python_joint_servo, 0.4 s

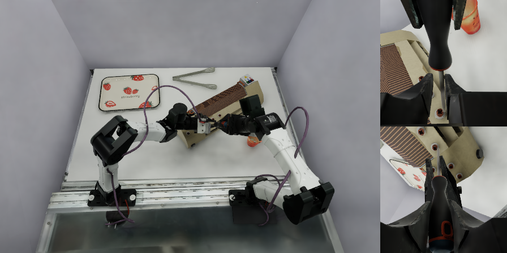R joints 19 63 62 -58 -6 114, 252 -163 214, 45 27 -85, -90 11 -43, 26. L joints -47 110 59 38 38 39, 296 -137 148, 8 -98 -15, -86 1 -51, 13. Camera -189 -6 958, 50 -3 -86, -1 -100 3
right.servo_j([0.336, 1.094, 1.086, -1.012, -0.110, 1.985])
right.gripper.move(0.026)
left.servo_j([-0.820, 1.916, 1.038, 0.669, 0.661, 0.688])
left.gripper.move(0.013)

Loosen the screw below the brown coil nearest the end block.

right.servo_j([0.336, 1.091, 1.084, -0.994, -0.105, 1.985])
right.gripper.move(0.000)
left.gripper.move(0.012)
